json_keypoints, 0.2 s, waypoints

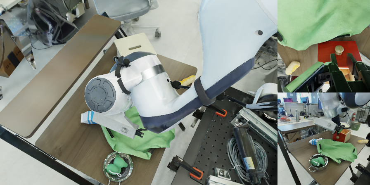R 584 51 114, 14 -52 -84, 98 18 5, 25. Camera 359 363 730, 30 -46 -84, -84 -54 0
{"arm": {"points": [567.3, 113.9, 215.0, 561.9, 47.2, 112.8, 606.4, 55.4, 115.2]}}

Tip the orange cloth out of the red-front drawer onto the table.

{"arm": {"points": [583.3, 113.1, 198.7, 577.9, 40.6, 100.6, 622.2, 47.6, 103.3]}}
